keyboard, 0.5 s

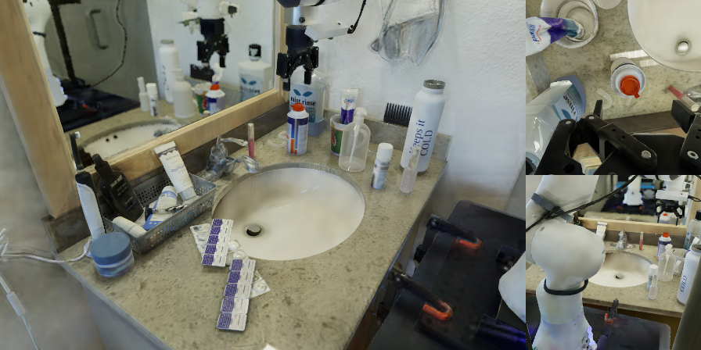R 99 297 984, 0 100 0, -71 0 -70, 87. Camera 498, 0 51 86, 100 0 0

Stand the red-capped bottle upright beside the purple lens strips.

> d3 f71
